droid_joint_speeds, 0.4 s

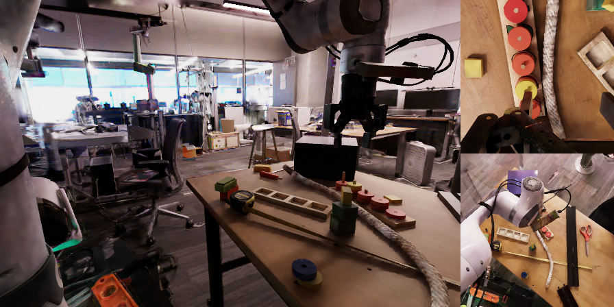R joints 1 23 -10 -99 4 119 -67, 638 -79 155, -5 0 -100, -83 55 4, 65. Camera 69 -308 265, 62 75 -22, 77 -64 -3

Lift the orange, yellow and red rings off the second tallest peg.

[-0.02, 0.01, 0.02, 0.00, 0.00, 0.07, -0.11, 0.21]
